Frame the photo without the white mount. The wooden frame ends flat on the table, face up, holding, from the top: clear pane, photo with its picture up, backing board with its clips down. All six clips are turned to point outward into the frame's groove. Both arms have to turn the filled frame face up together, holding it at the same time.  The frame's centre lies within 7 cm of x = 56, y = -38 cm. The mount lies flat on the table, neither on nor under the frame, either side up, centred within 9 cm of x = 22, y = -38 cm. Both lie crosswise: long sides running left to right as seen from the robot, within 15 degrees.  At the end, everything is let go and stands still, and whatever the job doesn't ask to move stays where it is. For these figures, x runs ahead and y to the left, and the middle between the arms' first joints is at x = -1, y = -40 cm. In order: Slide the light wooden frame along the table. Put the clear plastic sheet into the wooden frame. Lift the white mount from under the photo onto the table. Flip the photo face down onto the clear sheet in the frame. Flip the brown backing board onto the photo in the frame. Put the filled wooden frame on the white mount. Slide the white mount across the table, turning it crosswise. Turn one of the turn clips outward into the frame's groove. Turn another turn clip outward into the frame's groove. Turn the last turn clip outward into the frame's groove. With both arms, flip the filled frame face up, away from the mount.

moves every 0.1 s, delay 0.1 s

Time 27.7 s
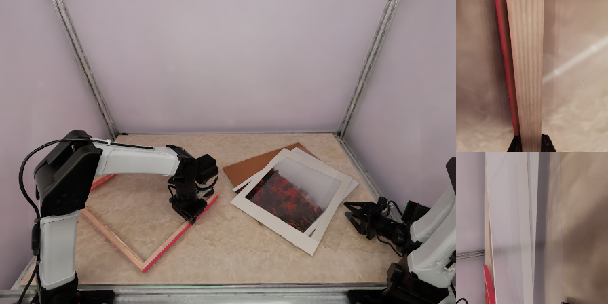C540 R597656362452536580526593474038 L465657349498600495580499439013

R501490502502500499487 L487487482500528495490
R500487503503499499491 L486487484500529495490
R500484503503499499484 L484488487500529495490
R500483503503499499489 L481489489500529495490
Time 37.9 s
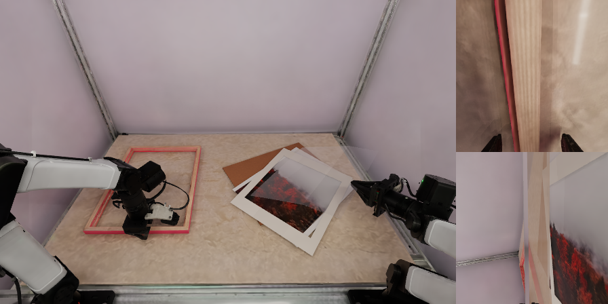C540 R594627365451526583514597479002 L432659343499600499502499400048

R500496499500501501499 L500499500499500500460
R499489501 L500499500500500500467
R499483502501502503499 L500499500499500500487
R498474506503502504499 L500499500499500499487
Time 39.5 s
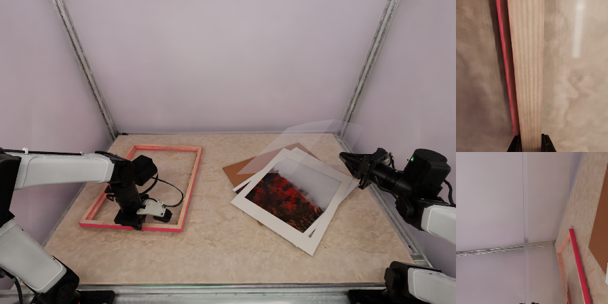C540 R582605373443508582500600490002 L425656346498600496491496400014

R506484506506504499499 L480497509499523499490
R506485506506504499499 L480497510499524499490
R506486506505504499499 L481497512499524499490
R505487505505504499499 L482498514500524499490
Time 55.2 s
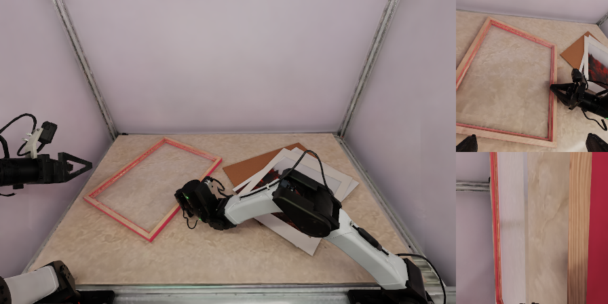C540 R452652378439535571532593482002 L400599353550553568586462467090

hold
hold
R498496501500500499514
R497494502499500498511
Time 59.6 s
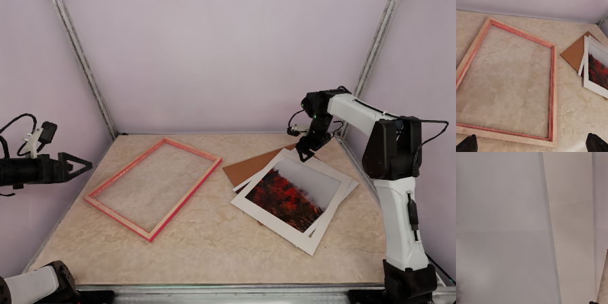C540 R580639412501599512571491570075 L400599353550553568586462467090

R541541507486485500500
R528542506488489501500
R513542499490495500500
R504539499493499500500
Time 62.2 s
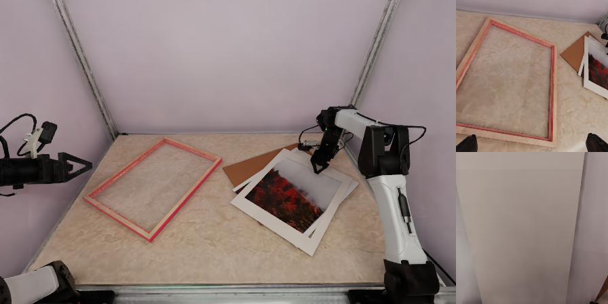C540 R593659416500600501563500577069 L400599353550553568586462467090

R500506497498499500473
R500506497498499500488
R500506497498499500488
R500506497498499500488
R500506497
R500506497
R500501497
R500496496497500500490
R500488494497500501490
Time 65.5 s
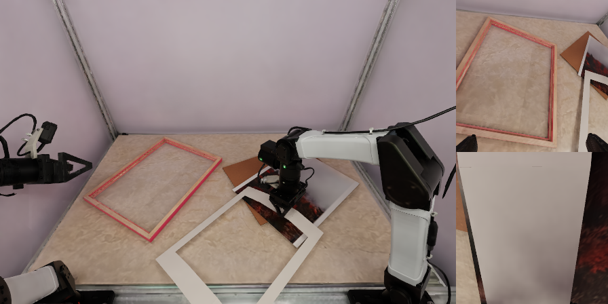C540 R542649353506599489571503570049 L400599353550553568586462467090

R453493471508509508490
R458498476507509509490
R462502480507508509490
R467505487506507509490
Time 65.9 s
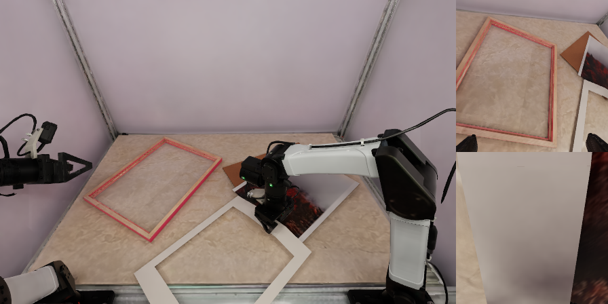C540 R531651341506599492574501567049 L400599353550553568586462467090

R470507492505506509490
R476510497505505508490
R479512500504504508490
R483510503505503507490
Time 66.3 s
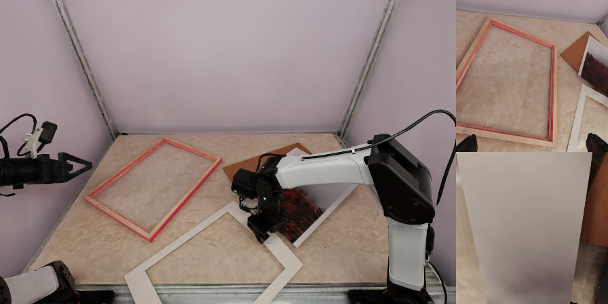C540 R526656336505600493577500564049 L400599353550553568586462467090

R484507505505502507490
R485504507505501506490
R487504506505500505490
R489503505504500505490
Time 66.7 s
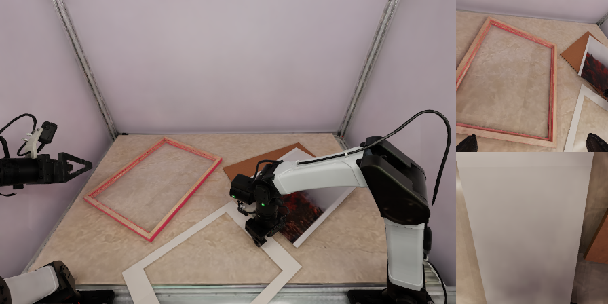C540 R524660337504600495578500562049 L400599353550553568586462467090

R491502503503500504490
R492501502502500504490
R493500502502500504490
R493500501502499504490
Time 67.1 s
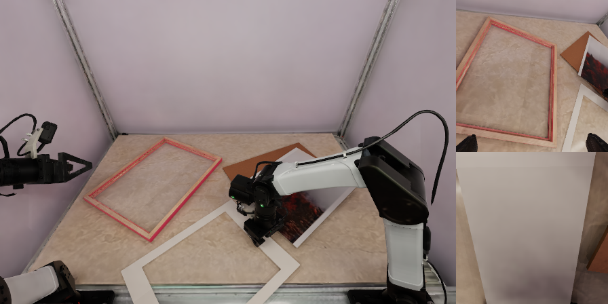C540 R523660337503600496578500562049 L400599353550553568586462467090

R494500501502499503490
R494500501501499503490
R494499501501499503490
R495499501501499503490
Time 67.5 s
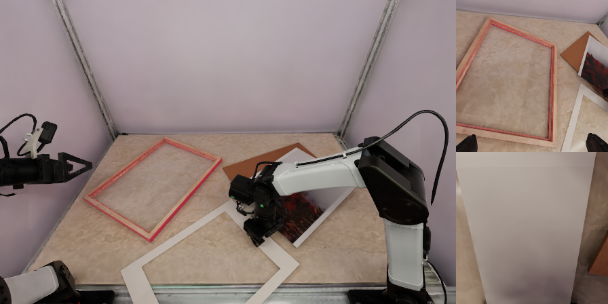C540 R523660337502600497578500562049 L400599353550553568586462467090

R495499501501499503490
R496499501
R497499500501500502514
R497499500501500502514
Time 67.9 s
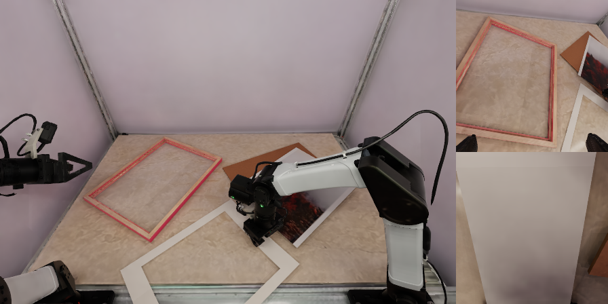C540 R523660337502600497578500562049 L400599353550553568586462467090

R497499501501500502512
R500499503
R500499503
R500499503
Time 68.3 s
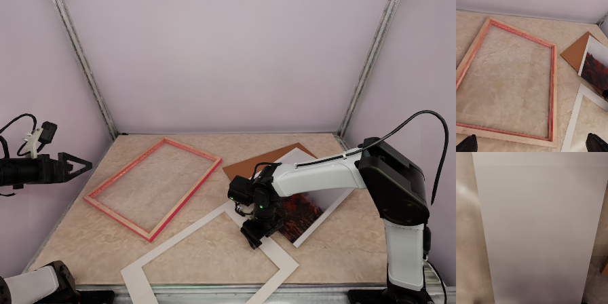C540 R522660336501600497578501563061 L400599353550553568586462467090

R500495503502500500500
R501490503503500499500
R499483502500508503500 L501502509499497502495
R497475501497515508500 L502504517497494504495
R503461505494526517500 L514508528496494506487
R509446510493534525500 L525511536496495507490
R526435520494542535494 L541516544496498508478
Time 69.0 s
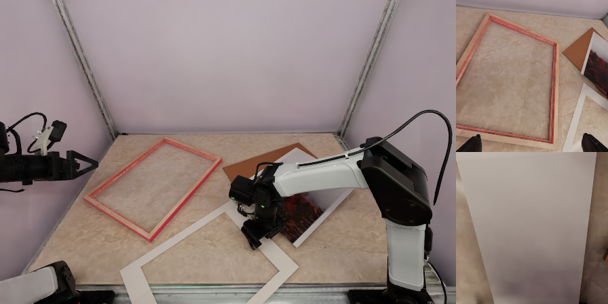C540 R525658334496599490587509549061 L406602358549559565587464467077

R535429530497546541494 L550519550495499509484
R546438532499545544491 L556522552495500510475
R550446533502543544495 L558523552496501511485
R553456533506539543493 L558518554499501511476
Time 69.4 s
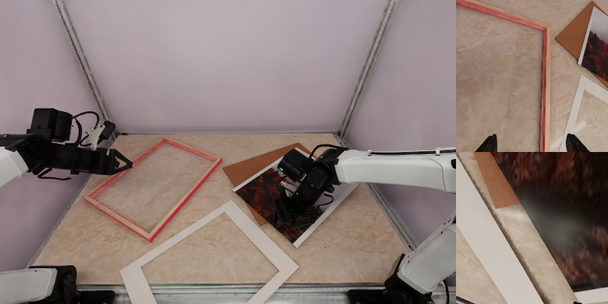C540 R541644341464593496593536508053 L424612366550569551586467461051

R554459534510535543495 L560507556504502511485
R557463537517532541494 L562502557507503510475
R559464540522529539500 L563506556506503510484
R563471541528527534500 L563510554506503510479
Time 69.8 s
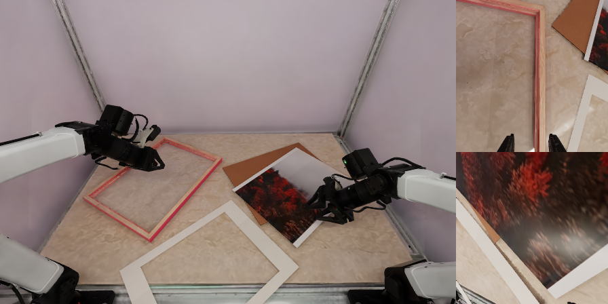C540 R566640350436572527564569467046 L447623381545580540585475454017

R566475542533525528500 L564512553506504511489
R561485537533522520500 L564513552507504510489
R555490534533519514500 L564515551507504510500
R537496526527513509500 L563518547507504510500
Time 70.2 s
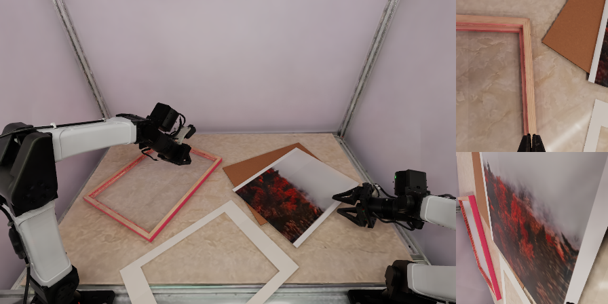C540 R585643357436552557535585461045 L465631394540584537584483448000

R524499520523510505500 L562521545507505511500
R513498515519505501500 L558520540508505509500
R510499512516502498500 L553519537508505508500
R509497512514501497500 L540516529508504506500
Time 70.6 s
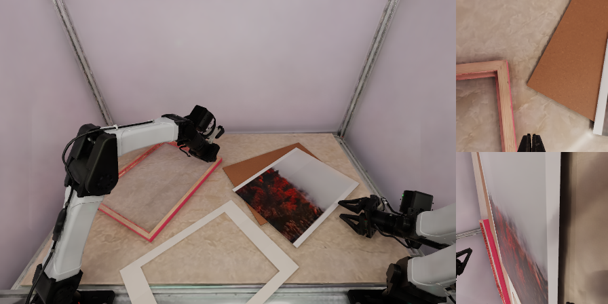C540 R589652358439542567522590464045 L485641407536585538581491442000

R508497511512500497500 L532513524509503504500
R507495511511499497500 L517514514506502503500
R507494511511499497500 L510514509504501503500
R507496509508500497500 L506513507503501502500
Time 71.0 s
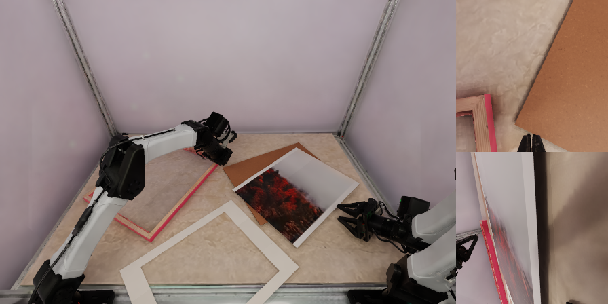C540 R589655358438539568521592466045 L494651413534586538579496439000

R507499507506501497500 L506512507503501502500
R507501505504502497500 L506510506503501502500
R507504503502503498500 L506509507503500502500
R507503503500503498500 L506507507504500501500
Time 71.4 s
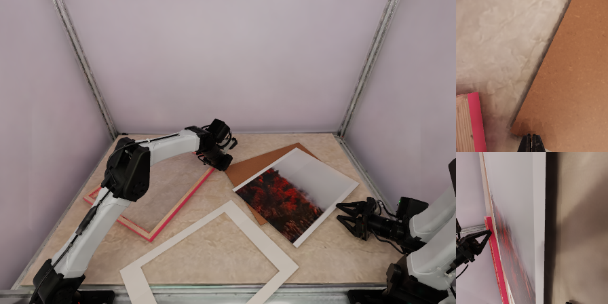C540 R589655359436535568521594472045 L493659412531589535579496439000

R507503502499503498500 L506506507504500500500
R508503502498504498500 L504510503503500501500
R508503502498504498500 L501516500502500502500
R507503502498504498500 L500516499
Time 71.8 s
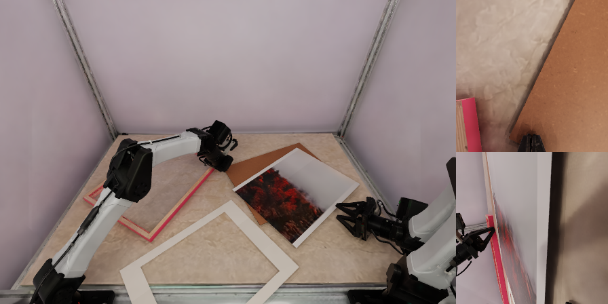C540 R589655359436534568521594473045 L494660413532587536579496439000

R508503502498504498500 L499516497501500503500
R508503502498504498500 L498514496500500503500
R508503502498504498500 L497514495499500504500
R508503502498504498500 L496514493499500505500
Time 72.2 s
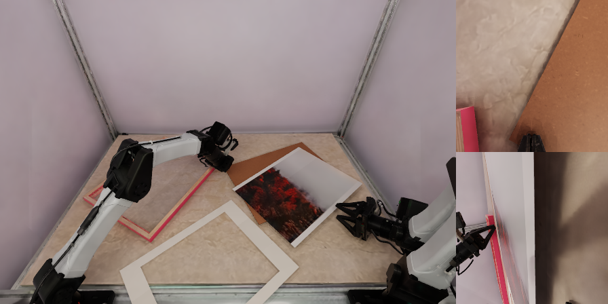C540 R589655359436534568521594473045 L495660415534586539579496439000

R507503502498504498500 L495514492498500505500
R507503502498504498500 L495514492498500505500
R507503502499504498500 L495514492498500505500
R507503502498504498500 L495513492497501505500
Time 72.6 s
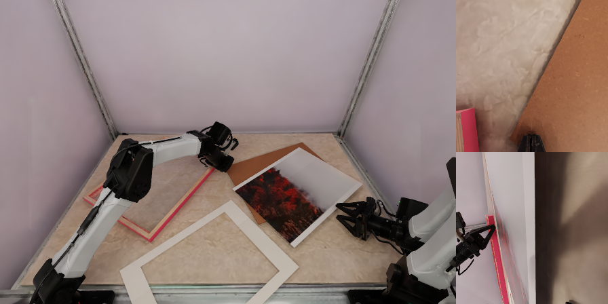C540 R589655359436534569521594473045 L495660415534586539579497439000

R507503502498504498500 L495514492497500505500
R503500501498506498500 L494513492497501505500
R499497501498508498500 L494513492497501505500
R494498504499507498500 L494513491497501505500
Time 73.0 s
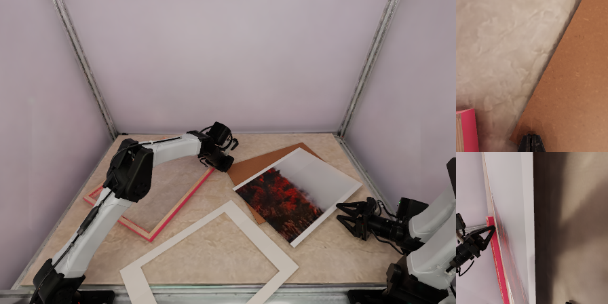C540 R589655359439536570521593471045 L495660415534585539579497439000

R490499509500505499500 L494514491497500505500
R486499512 L494514492497500505500
R484499512 L494514491497500505500
R484498512 L494513491497500505500
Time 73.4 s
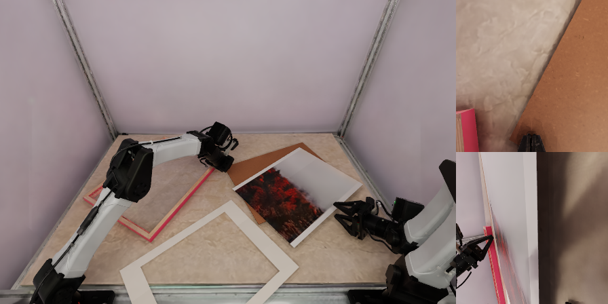C540 R587655361442537573522593470044 L495660415534585540579497439000

R483499511 L494513491497500505500
R483499511 L499503498499500503500
R482499510 L504491504502500501500
R486499507 L505475504504500500500
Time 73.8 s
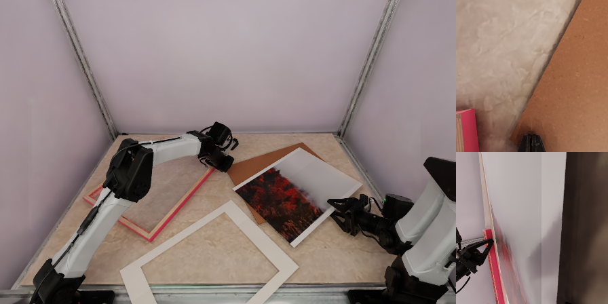C540 R583655364443537574522593470044 L495660415534585540579497439000

R490499505 L505460504506500498500
R494499503499498501494 L504445504508500496500
R494498501499497501494 L506425505511500493500
R494497501500497501490 L499410500510499491514
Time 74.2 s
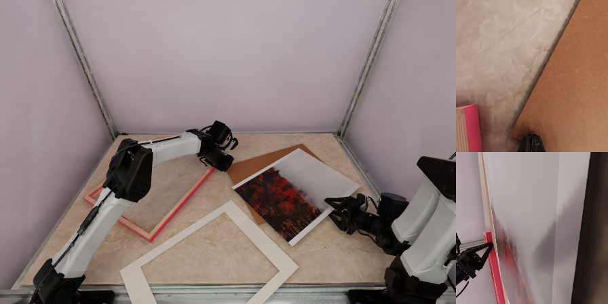C540 R582656365445538574521592468039 L495659414533586538579497439000

R494494502501496501494 L492399494508498489510
R493490502502496501487 L471399481506496487525
R493486502503496501491 L455410469503495486514
R493482503504495501484 L438427461500493486526
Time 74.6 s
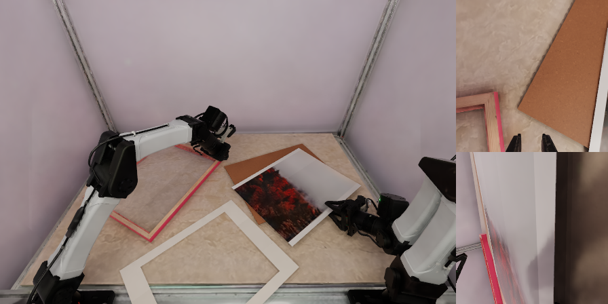C540 R583658364447542573521591463025 L488638407536584540579495440025

R492476505506495501489 L434430465501492484516
R492474505507494501479 L435437465503492483526
R493473506508494501485 L437443461503493483516
R492474507508494501494 L438448458504494483526
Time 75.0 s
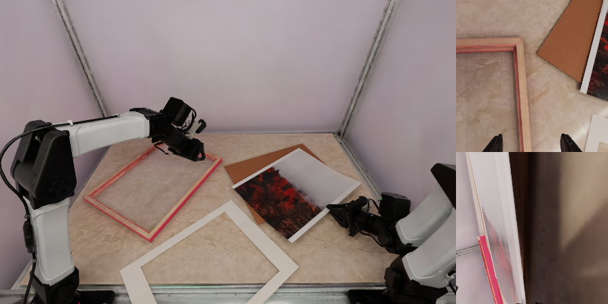C540 R582654364446541574522591465004 L467627395539583540584486447051

R493485503501495502500 L438450457505495483517
R493489503501495502500 L438454456506496482526
R493489504501495503500 L438457454506497483516
R492490502500496504500 L440461450507499483512
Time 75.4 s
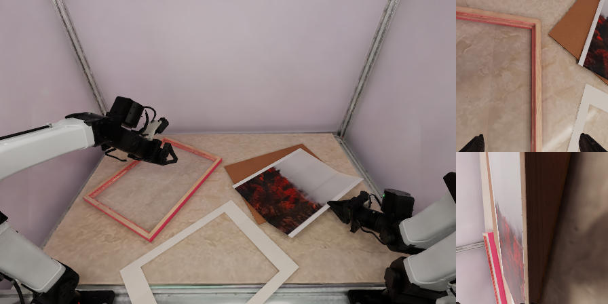C540 R582651364446540574523592467001 L444616380545577545586475456082

R492488501498496505500 L442465446507501484500
R492480502499497506500 L443469444509501485500
R491472503499497508500 L444470444510502486500
R490461506502498508500 L450473452511501488500
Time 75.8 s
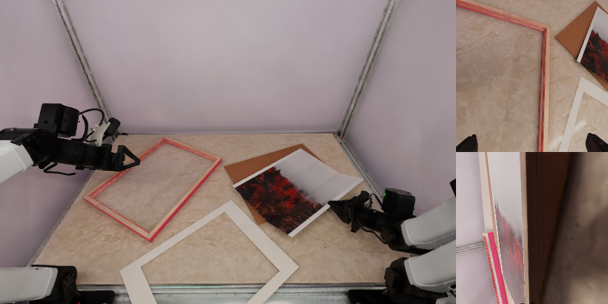C540 R582650363446541574521591465001 L417606364550565557586465463089

R490450510506498508500 L456476459512500490500
R488438515511497508500 L467483472509499493500
R487429518514496507500 L473487482507497495500
R486423520516495507500 L490488490506501497500
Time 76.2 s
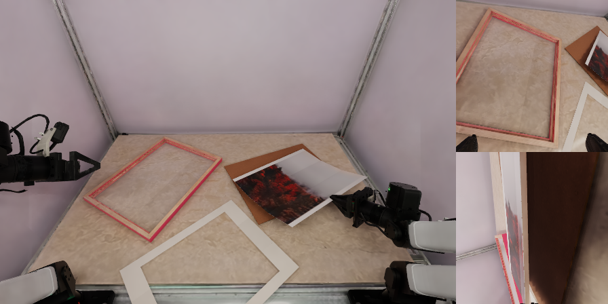C540 R582640365447537576514593465001 L399602355546558567588462472089

R485420520517495507500 L500488495506503498500
R484418519518495507499 L506488498505505499500
R483418517518494507499 L506488499505504499500
R482416516519494507499 L505488500505504499500
